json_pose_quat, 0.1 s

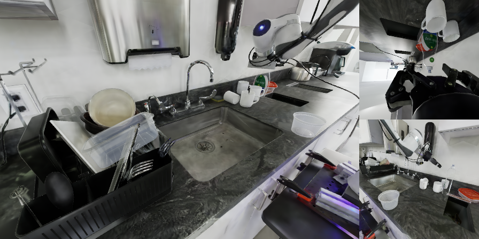R 608 -305 250, 24 -83 -51, 96 28 -1, 84. Camera 104 668 393, 74 -47 -49, -54 -84 -2
{"arm": {"position": [0.608, -0.305, 0.250], "rotation": [0.393, 0.518, 0.698, -0.299], "gripper": 0.084}}

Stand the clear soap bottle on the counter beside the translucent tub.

{"arm": {"position": [0.615, -0.310, 0.253], "rotation": [0.402, 0.515, 0.697, -0.295]}}
